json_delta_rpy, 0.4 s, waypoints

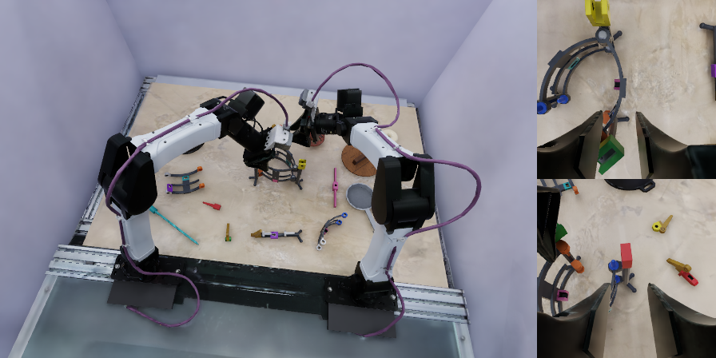R 426 -66 166, 14 94 -32, 99 -14 2, 37. L 322 -6 145, -4 -68 -73, -100 6 1, 34. Camera -118 -37 864, 47 3 -88, 10 -99 2

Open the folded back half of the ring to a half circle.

{"right": {"position": {"x": 0.9, "y": 16.8, "z": 2.9}, "rotation": {"roll": 3.3, "pitch": 0.0, "yaw": 6.1}}, "left": {"position": {"x": -6.2, "y": -7.1, "z": 10.2}, "rotation": {"roll": -2.1, "pitch": 0.5, "yaw": -3.6}, "grip": 0.38}}
